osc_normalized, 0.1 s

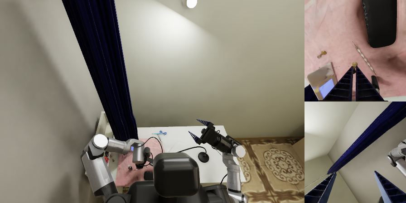R 383 -204 437, 44 81 38, -55 58 -60, 84. L 324 120 58, 10 -7 -99, -92 38 -12, 8. Camera -96 56 1184, 68 -2 -73, -5 -100 -1

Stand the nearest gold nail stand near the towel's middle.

[0.000, 0.000, 0.000, 0.000, 0.000, 0.000, -0.64, 0.022, -0.008, -0.023, 0.010, 0.025, -0.003, 0.97]
